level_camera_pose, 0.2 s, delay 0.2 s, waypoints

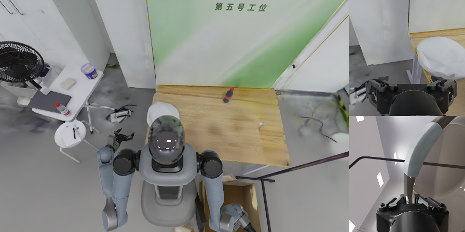R 615 1260 -291, 57 -24 -79, 4 96 -27, 17. L -339 1167 489, 25 57 79, 96 -2 -29, 103. Camera 1310, 1 88 47, 100 -2 0
R654815177557476421504596473017 L415792372525557579596498471103

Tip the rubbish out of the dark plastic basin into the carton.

R655813179559485421503599484000
